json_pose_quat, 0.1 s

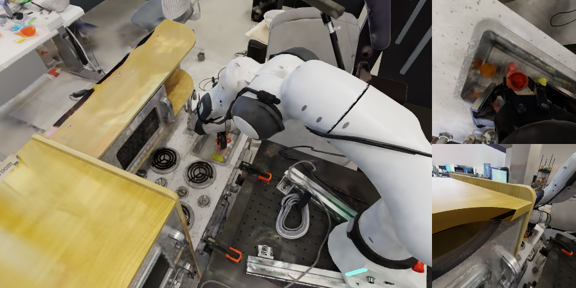R 541 -328 -27, -2 -2 -100, -53 85 -1, 57. Camera 240 315 922, 27 -53 -80, -89 -45 -1
{"arm": {"position": [0.541, -0.328, -0.027], "rotation": [0.013, 0.277, -0.961, 0.008], "gripper": 0.057}}

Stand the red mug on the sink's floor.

{"arm": {"position": [0.547, -0.328, -0.036], "rotation": [0.001, 0.269, -0.963, 0.000], "gripper": 0.017}}
